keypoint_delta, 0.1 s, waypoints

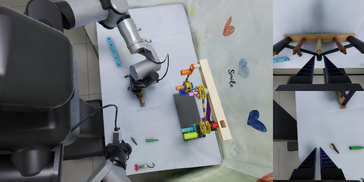R -85 932 -5, -1 87 49, 100 0 2, 13. L -33 933 280, -21 98 -3, 13 0 -99, 32. Camera 970, 0 96 27, 100 0 0

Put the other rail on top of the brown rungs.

R500500501496500500505500500 L500470510501500496499500504
